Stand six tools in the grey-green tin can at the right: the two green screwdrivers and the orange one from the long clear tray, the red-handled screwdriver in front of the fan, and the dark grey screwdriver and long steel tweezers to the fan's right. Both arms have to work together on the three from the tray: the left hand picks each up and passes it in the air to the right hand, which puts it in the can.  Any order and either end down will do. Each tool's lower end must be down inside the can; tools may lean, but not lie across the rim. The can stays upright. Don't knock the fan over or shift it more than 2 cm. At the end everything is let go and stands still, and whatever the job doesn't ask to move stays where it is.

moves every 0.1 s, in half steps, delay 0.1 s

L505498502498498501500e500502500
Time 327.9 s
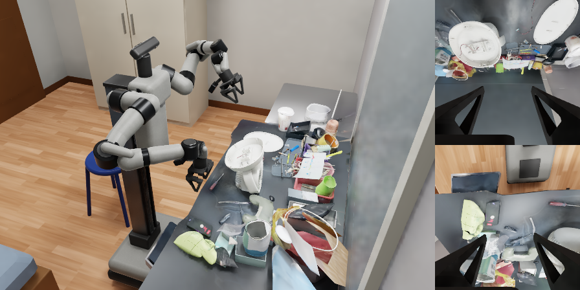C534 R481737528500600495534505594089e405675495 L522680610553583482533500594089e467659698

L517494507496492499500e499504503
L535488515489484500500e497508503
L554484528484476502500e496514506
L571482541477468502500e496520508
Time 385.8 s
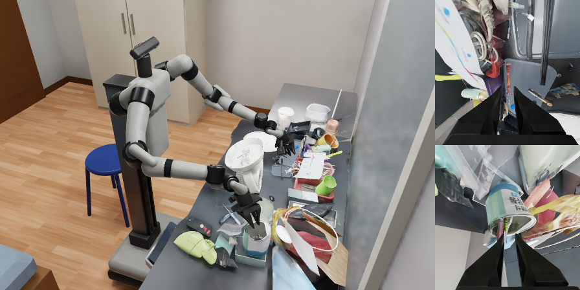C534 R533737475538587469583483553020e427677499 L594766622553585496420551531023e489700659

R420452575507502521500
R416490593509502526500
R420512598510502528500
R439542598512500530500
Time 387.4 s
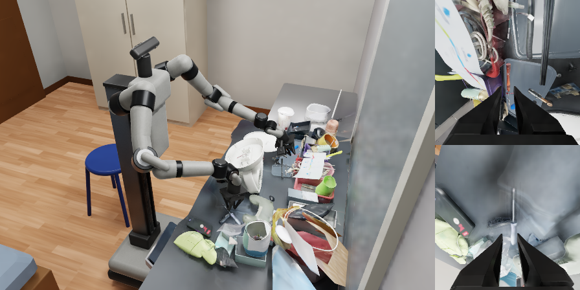C534 R514767522492599489585512551027e433689505 L594766622553585496420551531022e489700659

R506496500
R506496500
R505496502
R503498503
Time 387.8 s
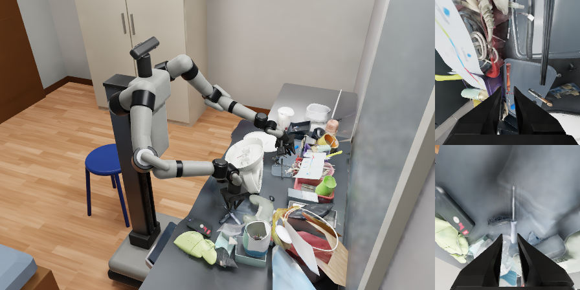C534 R514766521493599489585512551027e433688505 L594766622553585496420551531022e489700659

R503498503
hold
hold
hold
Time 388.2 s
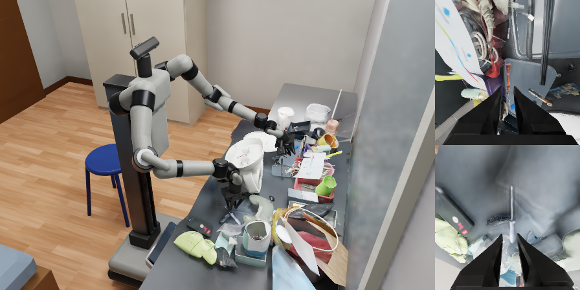C534 R515766522493599489585511551027e433689506 L594766622553585496420551531022e489700659

hold
R507514489 L504508499
R515526478 L510518499500498500500
R520534474500496500500 L513526495
R520536478 L514520486
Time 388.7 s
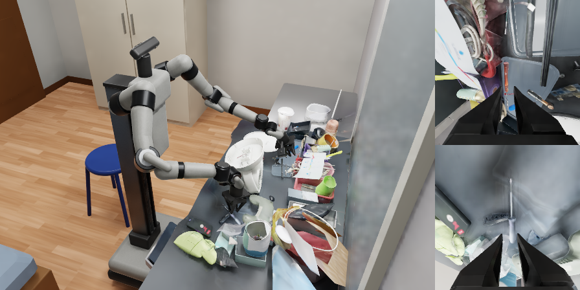C534 R516769519493599490585511551027e435690507 L595770623552585497419551530022e490700657

R512532492 L516514486
R504528501e514502510 L515514488499500498500
R499524504e509500507 L509508490
R496524499 L502500489
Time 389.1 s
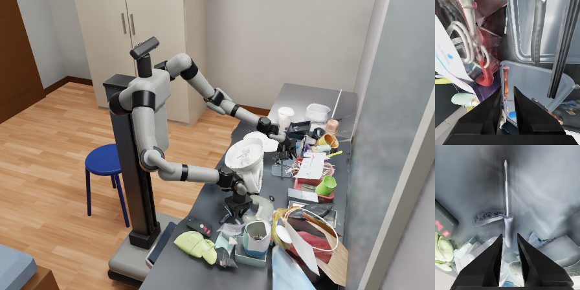C534 R519775517494599491585510552027e439691509 L598774623553585497419551529022e492700651

R499512498 L504496494
R498506501 L504496499
R498504501 L503494497
R497504499 L503496497
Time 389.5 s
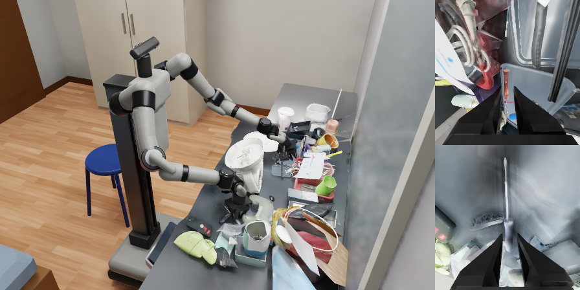C534 R519776517494599490585511552027e439692510 L598774622553585497419551529022e492700650

R497504499
R497504499
R497504499
R498504501
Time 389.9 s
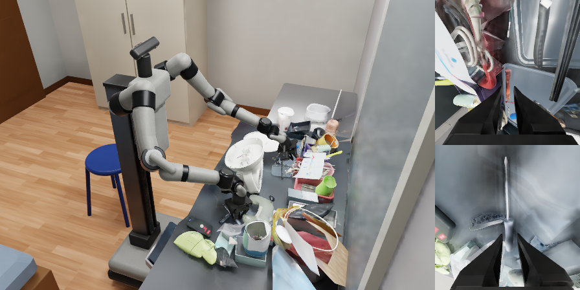C534 R519777517494599490585511552027e439692510 L598773622553585497420551529022e492700649

hold
hold
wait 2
R497500499500500500495 L503502497
R497502499500500500495 L506506494
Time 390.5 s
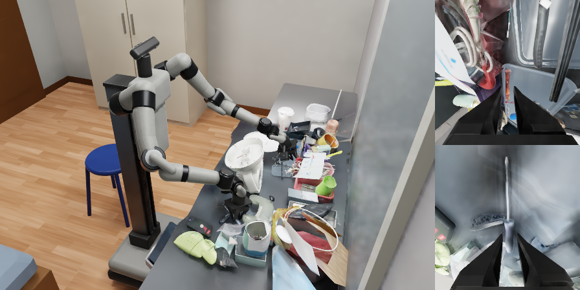C534 R519777517493599490585511552026e439692510 L598774622553585497419551530022e493700649

R497502499 L506508494500500500495
L506506494500500500495
L507504495500500500492
L507504495500500500495
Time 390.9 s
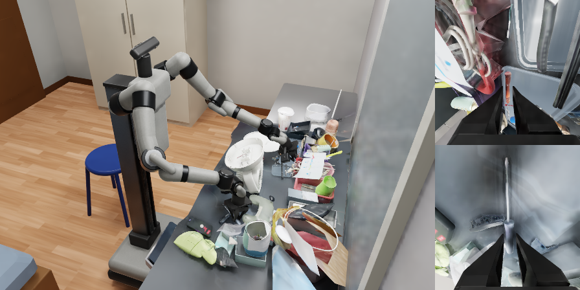C534 R519777517493599490585511552022e439692510 L600776621553585497419551530017e494698645

L504502494
L502502493
L499504496
L497504499
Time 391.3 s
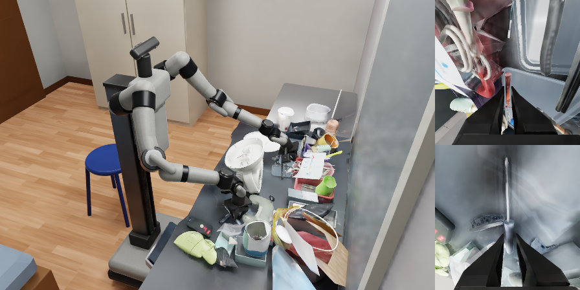C534 R519777517493599490585511552022e439692510 L600776621553585497419551530013e495697642

L496506501
L494510502
L494510502
L496510501
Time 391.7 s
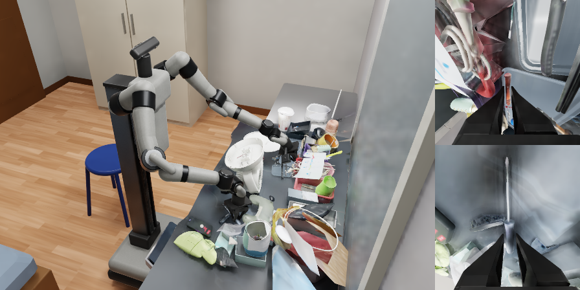C534 R519777517493599490585511552022e439692510 L601776621553584497420552530013e495697642

R500500500500500500495 L496508501500500500495
R500500500500500500495 L496506499498500501495
R500500500500500500490 L496506499498500501495
R500500500500500500492 L496506499498500501495
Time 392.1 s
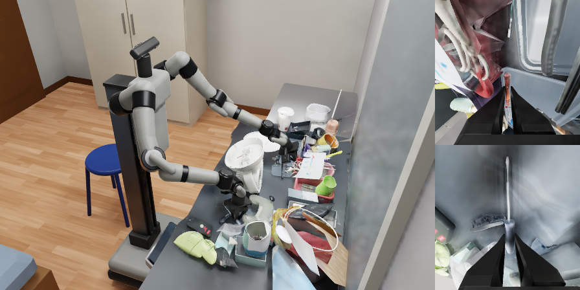C534 R518777517493599490585511552017e439692510 L601777621554584497420552530011e495697641

R500500500500500500492 L493508498499500503495
R500500500500500500495 L493506498499500503505
R500500500500500500495 L496506499
R500500500500500500505 L496506499
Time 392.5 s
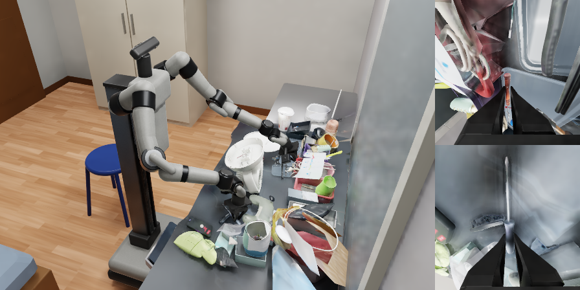C534 R518777517493599490585511552015e439692510 L601777621554584496420553529010e495697642

L497504503
L498504501
hold
L498504501
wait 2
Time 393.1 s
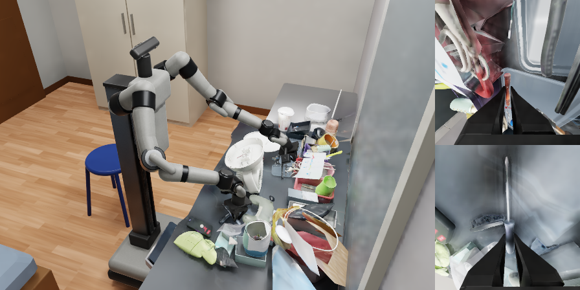C534 R518777517493599490585511552015e439692510 L601777621554584496420552529010e495697641

hold
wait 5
R495494510 L496492501
R489488523 L496482501
R485472529 L499480503
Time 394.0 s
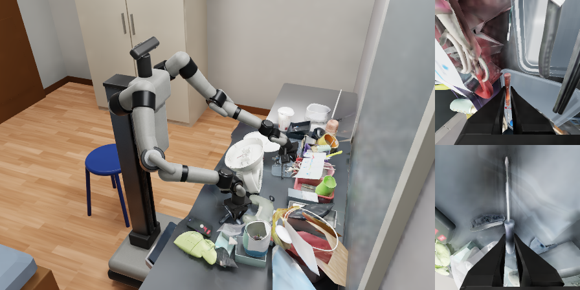C534 R519776518495599490585510552015e438692509 L600777620553585496420552530010e495697643

R479462531 L507474508
R477432512498502501500 L495476487495498498500
R475406496495502498500 L482480466489500500500
R479386471486502490500 L475468471490500501500
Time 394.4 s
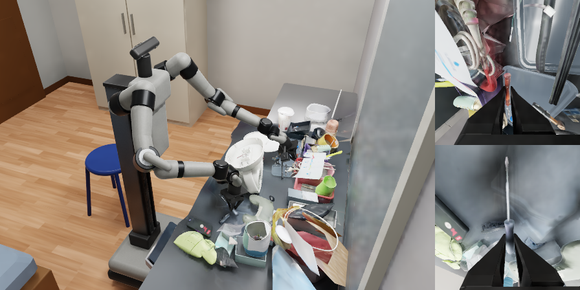C534 R514767524495599490584510553015e433687505 L598773619553585495419552528010e493699649

R482382460480502486500e459406461 L476450485492500501500
R482390449471502478500e453404468 L487412507502508493500
R490394442464502470500 L491392516511518488500
R498398435460502465500 L497374527516530480500
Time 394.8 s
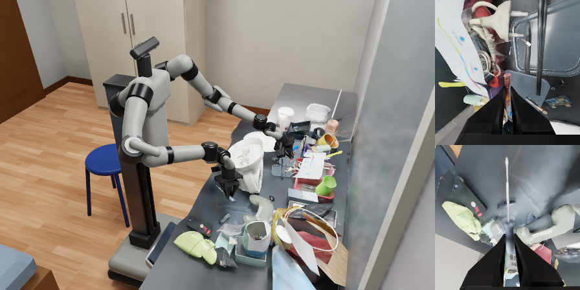C534 R511745518508597475586506551015e424671498 L592763615553584490421553531010e489699661

R498406435461502467500 L499372534521540476500
R510416431463502466500 L497372535524544472500
R521422427462502465500 L500364530522544471500
R532434423462502465500 L494370513522544471500
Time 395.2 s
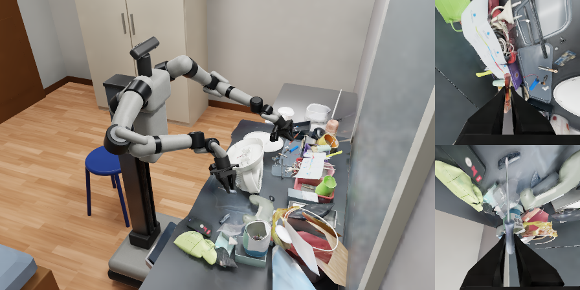C534 R513726505530581450587498549015e415661496 L591741621562577486442557558010e486688677

R541444422463502466500 L489378504522544473500
R556456417462502465500 L480390486522546471500
R564468410463504466500 L478396478521546469500
R570476416465502468500 L469410460520546472500
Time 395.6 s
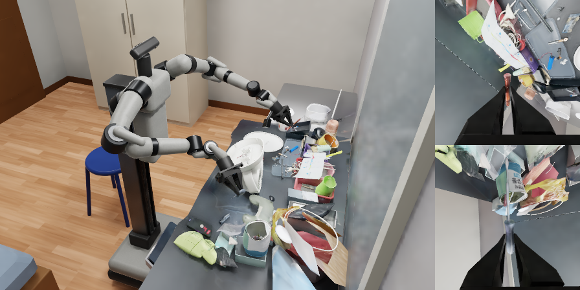C534 R522715487547554430586491550015e415661496 L587721621568569476474554580010e483673687

R578470420467500465500 L464418451520546474500
R561478438474500473500 L457426437520548472500
R544488457483500481500 L452434430518548473500
R526494484492498488500 L443448416519548474500
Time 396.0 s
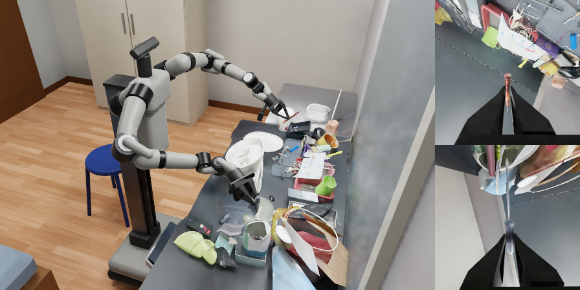C534 R534710471554527420584485552015e420670497 L580707611570560462511543589010e481665689

R511496496 L440452409519548474500
R505500502 L438454403519550474500
R505498502 L438452401517550475500
R506498504 L435454398517550475500
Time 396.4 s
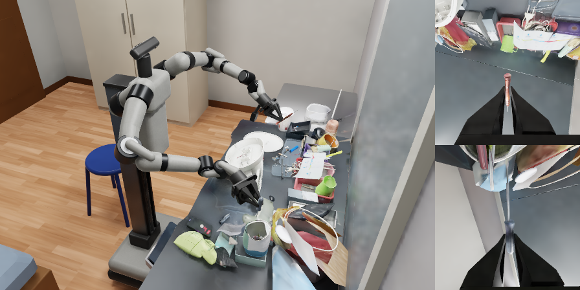C534 R536709470556523420583484553015e422673498 L569700595565556449546525585010e483664688

L433452399517550475500
L433452399517550475500
L433450399517550475500
L433452399515550476500
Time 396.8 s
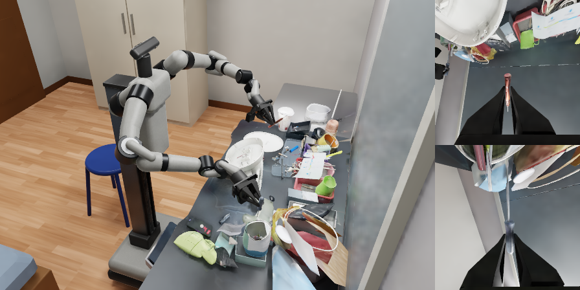C534 R537709470556523420583483553015e422673498 L557695578554555437574504567010e488666682

L433452400515550476500
L448460425510538481500
L462466446507526485500
L481480475503514490500
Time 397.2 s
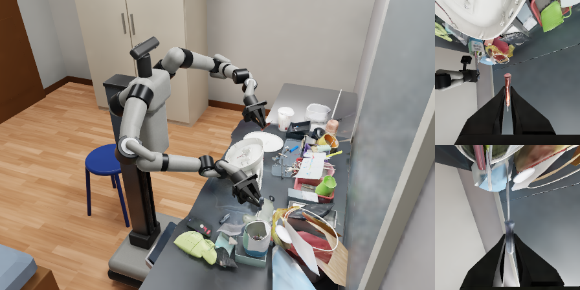C534 R537709470556523420583483553015e422673498 L545688561542555428590488543010e493666673

L490488489501506497500
L494490496
L494490496
L494490494
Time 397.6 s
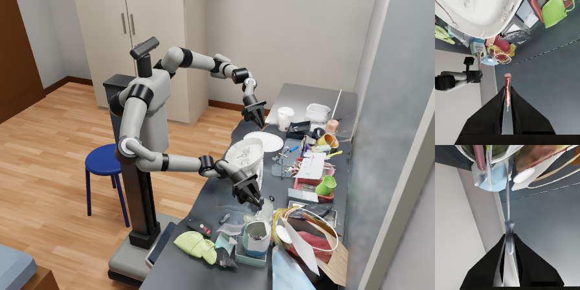C534 R537709470556523420583483553015e422673498 L545688560541555427591485540010e494666672

L494490494
L494492496
L495496498
hold
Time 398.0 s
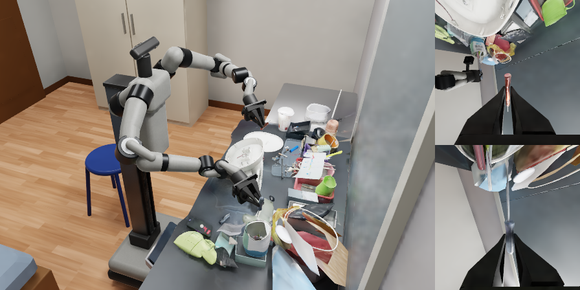C534 R537709470556523420583483553015e423673498 L545687559541555427591485539010e494665671

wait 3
R503510497505500509500
R508522493508498518500
R514530491513496525500
R518532490514496527500
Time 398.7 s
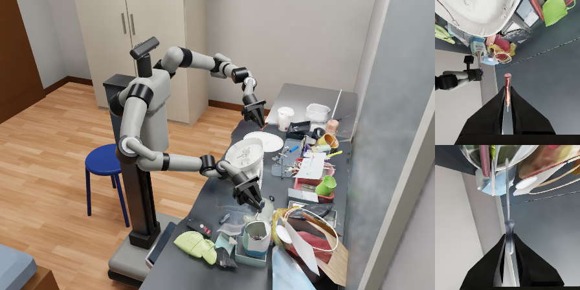C534 R537712469554530422584488553015e424672498 L544687559541555427591485539010e494665671

R518536492514496529500
R517542494514496529500
R515556499511496519500
R510568503508498510500
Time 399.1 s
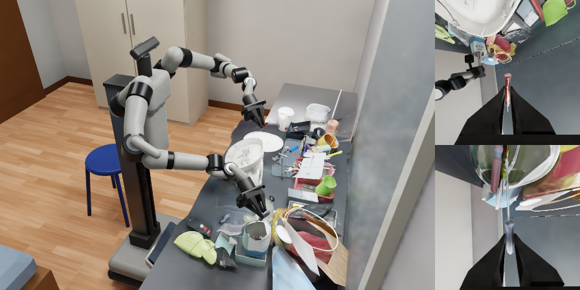C534 R540720466548546426584500554015e428672499 L544687559541555427591485539010e494665671

R503582508504498505500
R498586507
R498568507
R500550506
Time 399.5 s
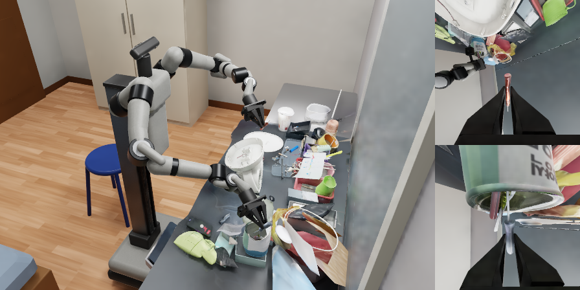C534 R541734466547549427584501555015e432678502 L544687559541555427591485539010e494665671

R503536508
R500534506
R498524505501498502514
R497514503501500502512
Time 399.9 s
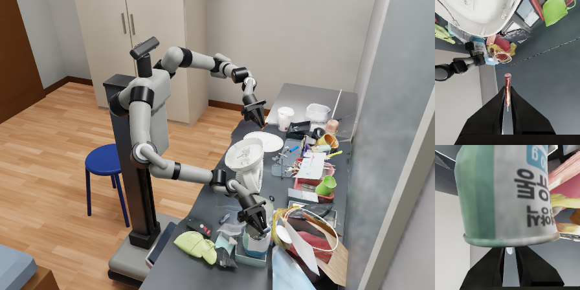C534 R542740466548549427583501555017e433682503 L544687559541555427591485539010e494665671

R496506501501500502508
R499506503
R499506503
R499506503
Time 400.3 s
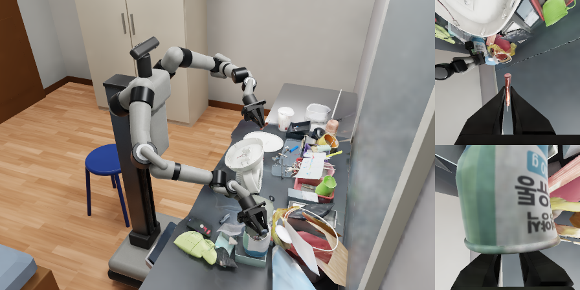C534 R542741466547549427584501555026e433682503 L544687559541555427591485539010e494665671

R499504503
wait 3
R493480511
R486456520
R477418531502498499500
R471390533502498499500
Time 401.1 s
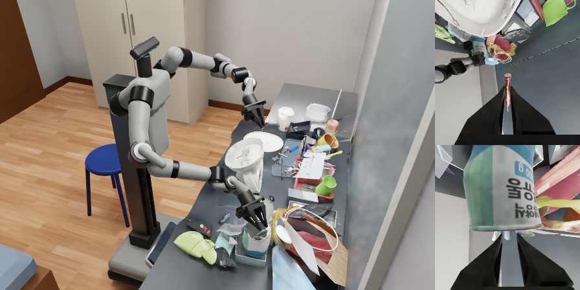C534 R540737471549551429583500556026e431679502 L544687559540555427591485539010e494665671

R477382548506488500500
R482392564515478501500
R489410576523468500500
R497418582527460499500
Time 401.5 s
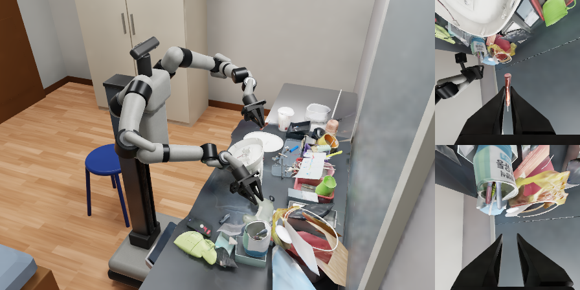C534 R537717485556558441575494566026e422664497 L544687559540555427591485539010e494665671

R499422583529458498500
R503418586529458498500
R503420588530458500500
R502424590532458500500
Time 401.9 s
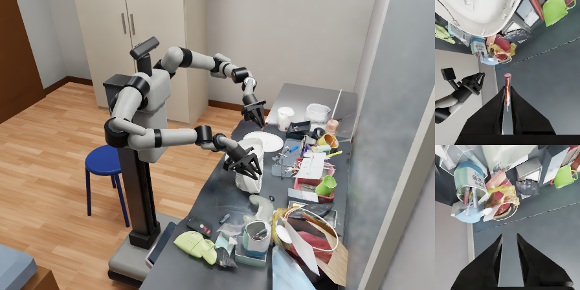C534 R537702504569568475552478583026e417653496 L544687559540555427591485539010e494665671

R504422590531460498505e504486499
R503426586529460498505e515496499
R505430592532458500505
R503436601535456503500
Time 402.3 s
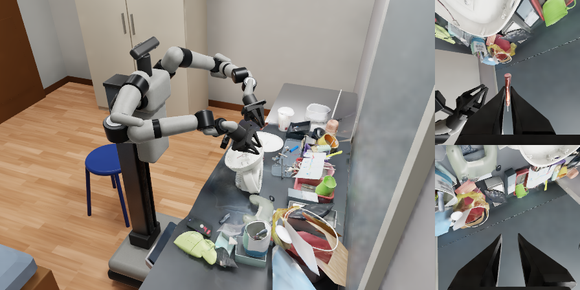C534 R537687522572569511526459587030e419650497 L544687559540555427591485539010e494665671

R507428597534458499500
R508420597530460496500
R503442575523468498500
R503456556518478498500
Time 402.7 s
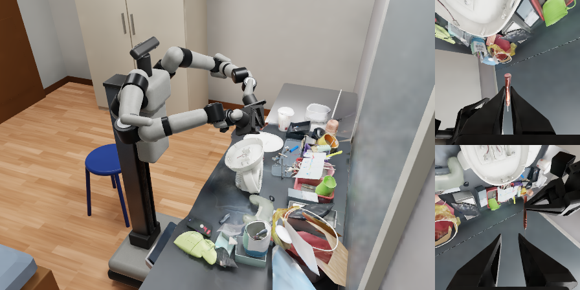C534 R538675541562563546502440580032e427652498 L544687559540555427591485539010e494665671

R503474527510490499500
R501488510
R501494502
R501494502
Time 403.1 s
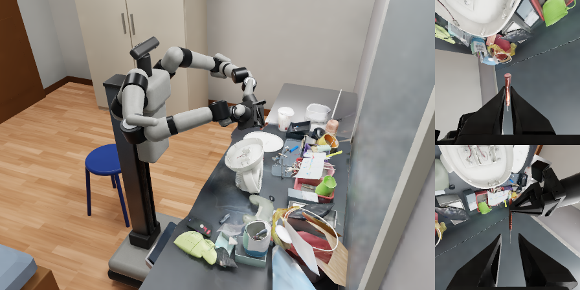C534 R538672546559560553496436577032e431652499 L544687559540555427591485539010e494665671

R500494500
R501494502
R500494500
R500496500
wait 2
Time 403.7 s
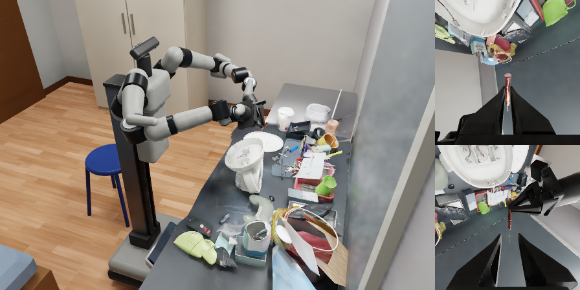C534 R538671546559560554496436576032e431652500 L544687559540555427591485539010e494665671

hold
R513510512503502503500
R527522522504502505500
R534532530505502507500
R535538532502502506500
R529534524499504504495
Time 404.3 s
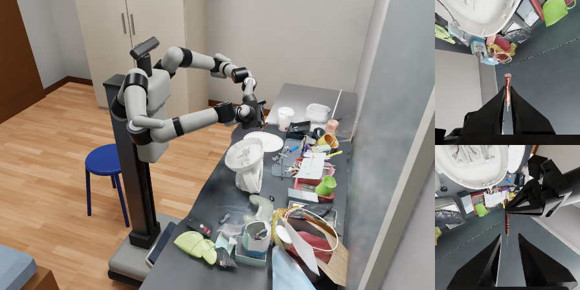C534 R543673550558559556498432574032e436655501 L544687559540555427591485539010e494665671

R524532519499502503495
R513524506498502501490
R506516500498502501490
R503510497498502501490
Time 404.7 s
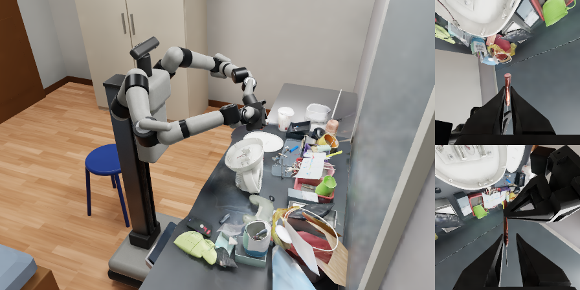C534 R546677554558559556499432573021e440658503 L544687559541555427591485539010e494665671

R502506499498502501491
R502506499498502501492
R500504500498500501494
R501502502498500501495
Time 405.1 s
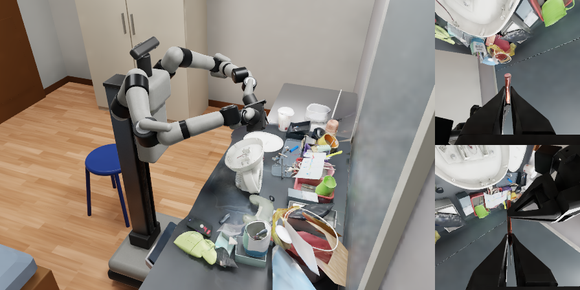C534 R547678553558560555500433574008e440658503 L544687560541555427591485539010e494665672

R501502502500500500495
R499502503500500500495
R499500503500500500505
hold
